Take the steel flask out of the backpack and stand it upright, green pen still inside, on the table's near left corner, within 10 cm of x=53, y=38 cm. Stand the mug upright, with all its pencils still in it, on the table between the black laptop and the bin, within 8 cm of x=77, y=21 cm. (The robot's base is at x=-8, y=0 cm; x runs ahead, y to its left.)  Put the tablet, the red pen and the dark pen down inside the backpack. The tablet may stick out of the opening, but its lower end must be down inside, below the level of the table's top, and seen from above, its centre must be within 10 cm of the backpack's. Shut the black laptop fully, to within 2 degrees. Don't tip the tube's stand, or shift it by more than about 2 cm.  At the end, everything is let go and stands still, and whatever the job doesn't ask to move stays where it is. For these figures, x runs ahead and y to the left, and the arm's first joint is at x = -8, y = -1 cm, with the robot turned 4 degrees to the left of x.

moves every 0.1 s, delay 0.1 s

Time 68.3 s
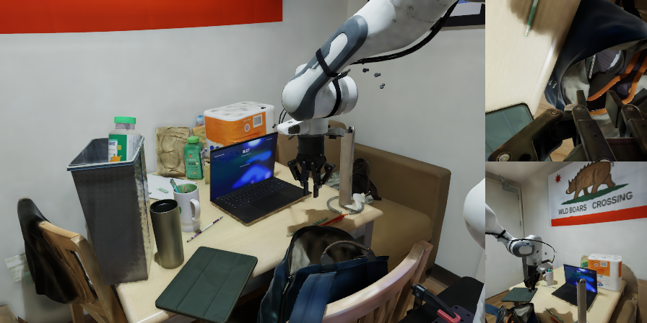C522 R544610459505600492578491439026e587482373

R508515553519512484500
R507517551519512484500
R505524545519512484500
R503531540519511484500
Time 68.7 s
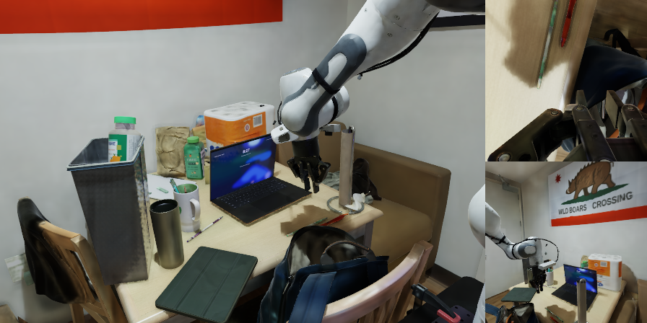C522 R547613472522597509569491428026e583485378

R500538531518511485500
R498540524516509487500
R498538519514508489500
R498533517512506491500
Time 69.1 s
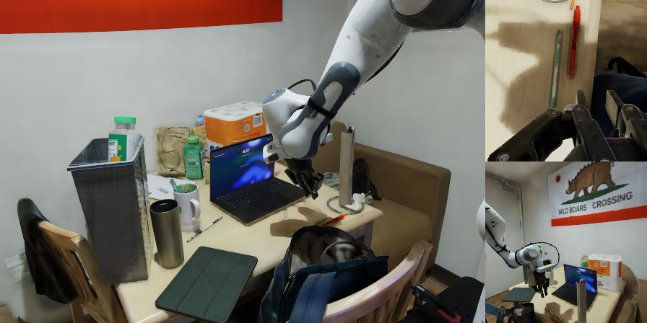C522 R548621476536591520560493421026e578490383

R499527515510505493500
R499521514509504494500
R500517513507503495500
R500515511506502495500
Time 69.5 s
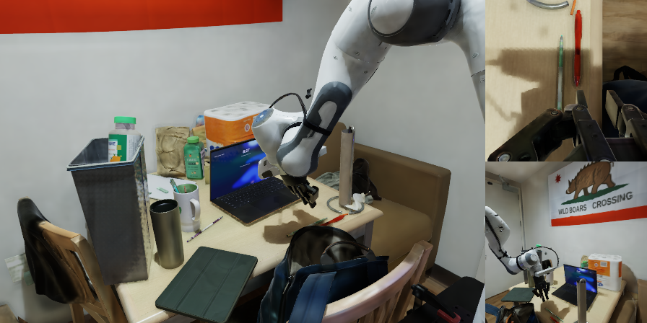C522 R548629478544586526555497417026e571495387

R501514510505502495500
R501514509505502495500
R502514509505502495500
R502511508504502495500
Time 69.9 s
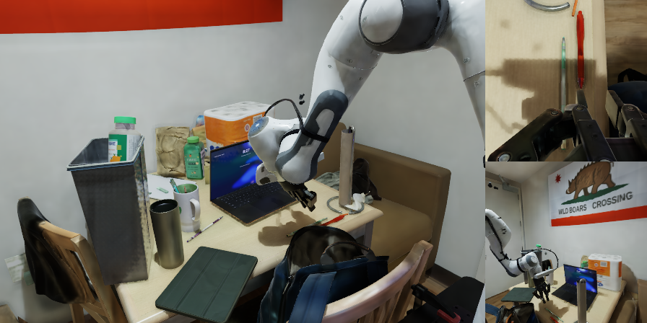C522 R547632479546584528553499415026e569497388

R502508508503501496500
R502505508502500497500
R503503508502500497500
R503503507502500497500
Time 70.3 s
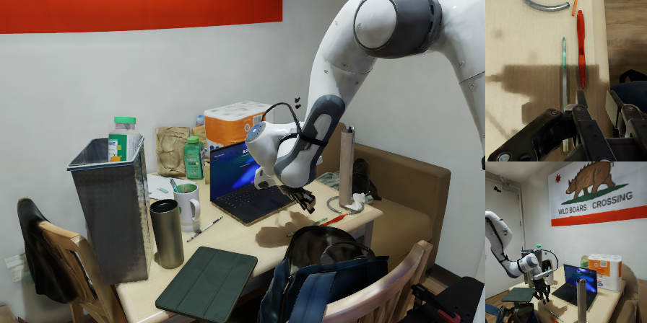C522 R547633479548583529552499415026e567498389

R503503507502500497500
R502504505
R501503503
R500502502
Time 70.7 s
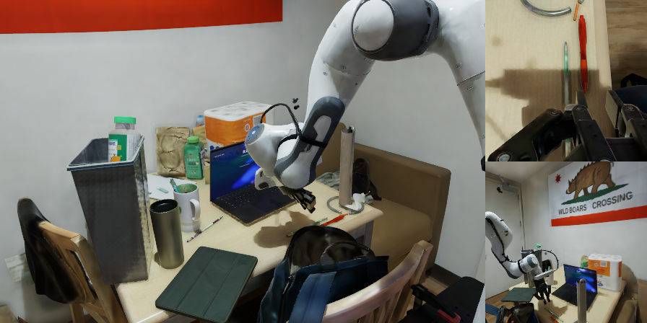C522 R548634480550581530552500415026e567499390

hold
hold
hold
hold
